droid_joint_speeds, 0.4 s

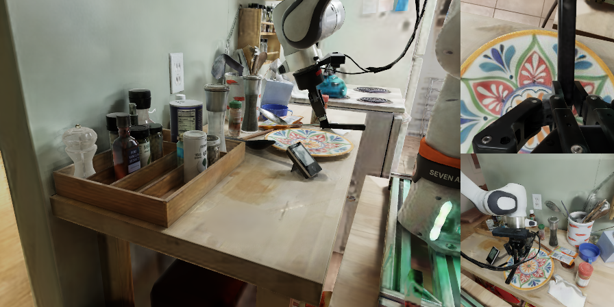R joints -17 0 -16 -145 -22 127 -32, 281 -258 86, -41 -12 -90, -25 97 -2, 17. Camera 109 654 312, 43 -83 -35, -88 -47 3

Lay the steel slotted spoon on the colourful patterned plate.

[-0.12, 0.30, -0.04, 0.27, 0.06, 0.06, -0.15, 1.00]
